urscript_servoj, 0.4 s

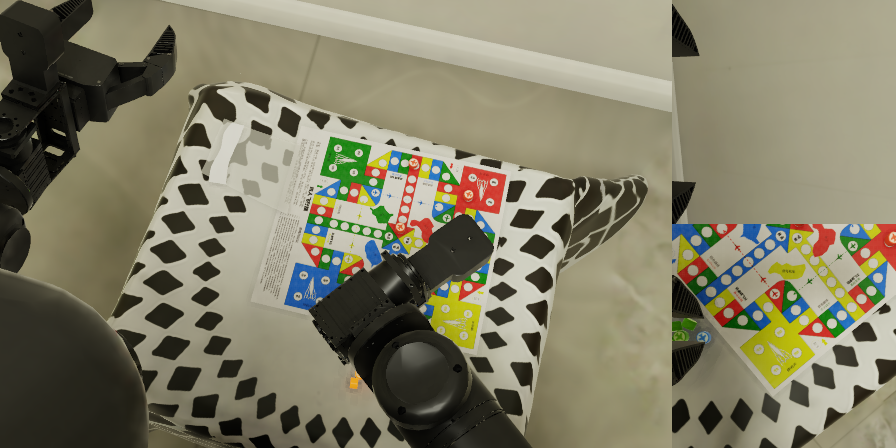R joints -12 -28 50 -99 -104 1 -80, 325 -138 42, 14 -11 -98, -64 -77 0, 19. L joints -1 10 -5 -89 8 10 -3, 578 218 184, 95 -14 -27, -15 -99 0, 94. Camera 95 -131 967, 35 9 -93, 25 -97 0
servoj([-0.2025, -0.4868, 0.8727, -1.7238, -1.8091, 0.0214, -1.3976]) # right
rq_move(205) # right
servoj([-0.0180, 0.1736, -0.0918, -1.5521, 0.1416, 0.1775, -0.0540]) # left
rq_move(0) # left

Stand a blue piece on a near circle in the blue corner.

servoj([-0.1739, -0.4798, 0.8163, -1.7205, -1.8932, -0.0102, -1.4030]) # right
rq_move(207) # right
